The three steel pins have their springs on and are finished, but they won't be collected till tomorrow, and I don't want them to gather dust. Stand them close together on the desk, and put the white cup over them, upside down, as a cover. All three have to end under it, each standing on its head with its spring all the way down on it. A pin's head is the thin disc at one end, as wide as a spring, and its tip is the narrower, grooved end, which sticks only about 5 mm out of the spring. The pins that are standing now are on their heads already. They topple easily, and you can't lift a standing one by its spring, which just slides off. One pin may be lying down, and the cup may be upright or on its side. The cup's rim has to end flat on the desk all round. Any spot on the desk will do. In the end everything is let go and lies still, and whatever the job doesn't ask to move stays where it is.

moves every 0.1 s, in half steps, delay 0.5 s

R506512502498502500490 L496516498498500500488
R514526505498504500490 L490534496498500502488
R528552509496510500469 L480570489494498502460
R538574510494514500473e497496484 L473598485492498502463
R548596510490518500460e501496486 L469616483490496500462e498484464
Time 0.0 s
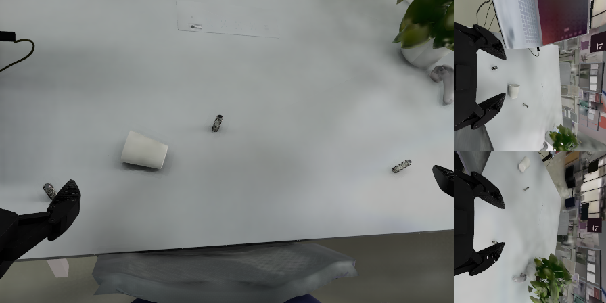C561 R630620321471558576593499537092e630610202 L464622301514559580599498484093e487610184

R558608511488520497469 L467622478488496499477e484482465
R551604512490518500480 L467606478488498503489
R543594514492516500491e504502506 L477588483492498502500
R538576512494514500500e518498505 L488558491494500502500
R532562507494510500500 L492542492e469486487
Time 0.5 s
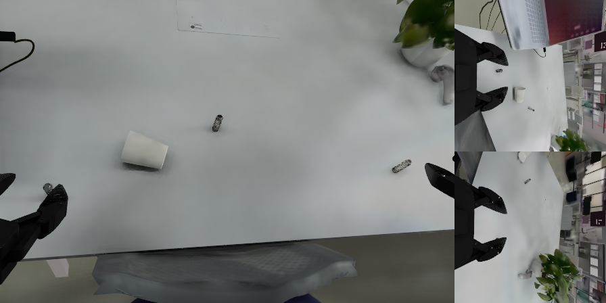C561 R636631324477560576596500529063e628610201 L460636300513561578599500484056e490609180

R520544503496508500500 L496518498e463484484
R514526507 L496510492
R506512504e524494497 L502502498
R502504502e526494495
R502502496
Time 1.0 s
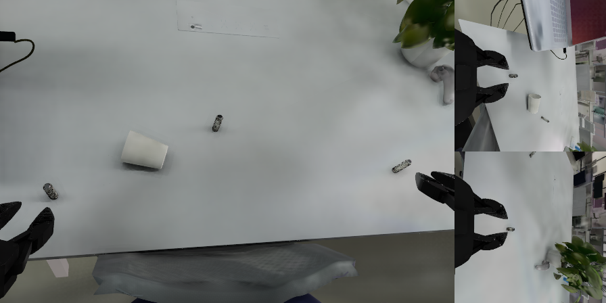C561 R649655327489566574599500514038e629610201 L454657297511566575599500486040e487607176

R498502498
hold
hold
R496510510 L502510510
R495520520 L503520520
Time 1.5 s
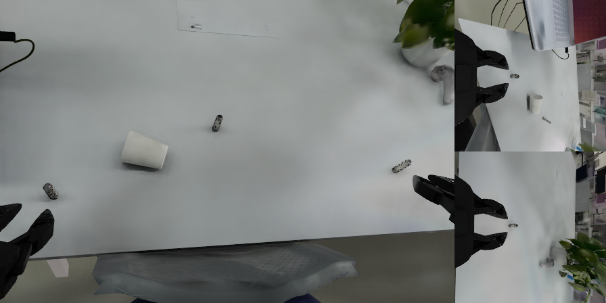C561 R650658328491566574599500512038e631610202 L454658296511567574599500485040e483605175

R494528536 L504530534
R496532544e530500533 L506534542e475506529
R494532542500500500495e539496532 L506532542500500500494e471504529
R496530534498500498495 L504530536500500500494
R495524528500500500494 L505522528500500500493
R495516526 L505518522
R499508514500500500474e520496511 L501508514500500500474e486498507
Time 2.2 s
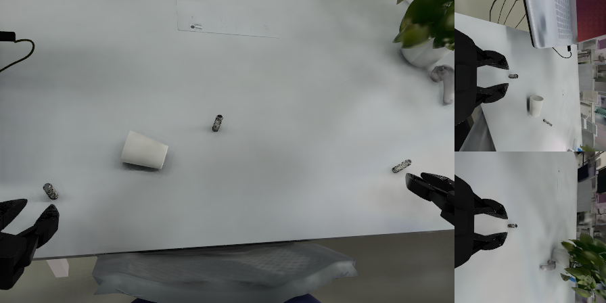C561 R649663332491567574599500512038e631611205 L454663301510567574599500486040e483606178

R500500508500500500475e520494503 L500502508502500500476e486496501
R504498500500500498481 L498500502500502500482
R500504498500500500493 L502504498500500500494
R500504498500500500494 L500502498500500500494
R500504498498500500494 L502502498500500500494
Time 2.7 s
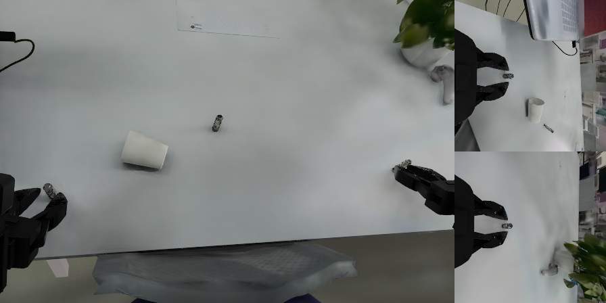C561 R648669339491567574599500511029e636611211 L455669308510567573599500486030e479608183

R500502498 L500502498
R498502498
hold
hold
hold
